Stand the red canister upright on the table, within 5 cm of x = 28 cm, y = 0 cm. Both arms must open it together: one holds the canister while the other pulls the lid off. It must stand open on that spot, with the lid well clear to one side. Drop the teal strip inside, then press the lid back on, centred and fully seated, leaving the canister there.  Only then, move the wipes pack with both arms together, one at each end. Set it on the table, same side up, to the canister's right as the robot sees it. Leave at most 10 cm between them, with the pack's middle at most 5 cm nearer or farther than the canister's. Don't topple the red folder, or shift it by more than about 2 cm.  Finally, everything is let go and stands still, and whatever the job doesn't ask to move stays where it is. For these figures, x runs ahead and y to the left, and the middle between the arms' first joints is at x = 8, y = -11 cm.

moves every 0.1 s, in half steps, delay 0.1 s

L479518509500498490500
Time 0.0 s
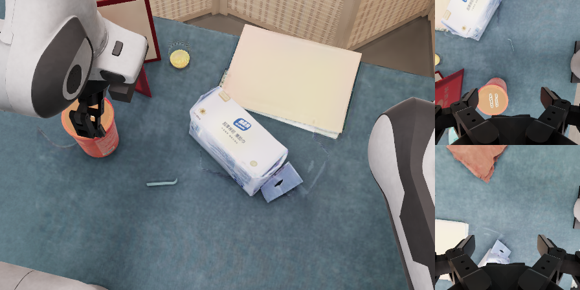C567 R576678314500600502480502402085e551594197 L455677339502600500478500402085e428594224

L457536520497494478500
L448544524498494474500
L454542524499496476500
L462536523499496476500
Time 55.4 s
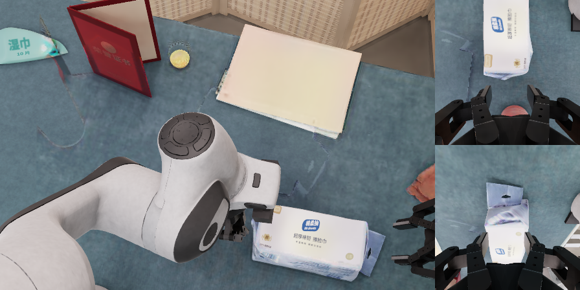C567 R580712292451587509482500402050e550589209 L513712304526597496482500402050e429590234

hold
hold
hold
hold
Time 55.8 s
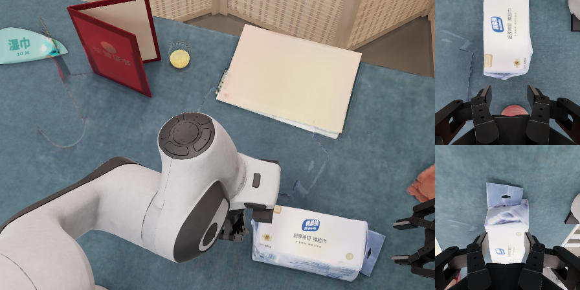C567 R580712292451587509482500402050e550589209 L513712304525597496482500402050e429590234

hold
hold
hold
hold
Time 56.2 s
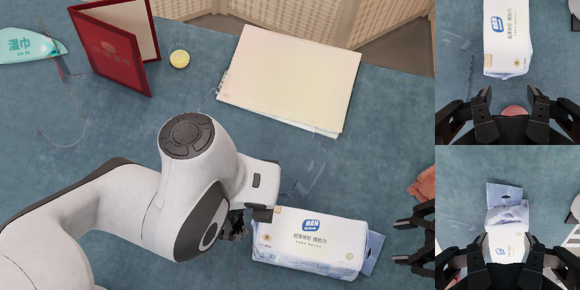C567 R580713292451587509482500402050e550589210 L513712304525597496482500402050e429590234

done
